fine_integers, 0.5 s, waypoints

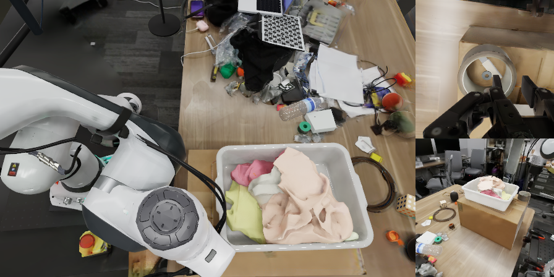R 333 -225 356, 7 4 -100, -10 99 3, 25. Camera 357 -295 1008, 3 46 -89, 100 -4 1
33331,-22450,35588,-1517,30635,565,2521

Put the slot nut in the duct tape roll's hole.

23722,-12123,34785,7999,32714,4062,3516
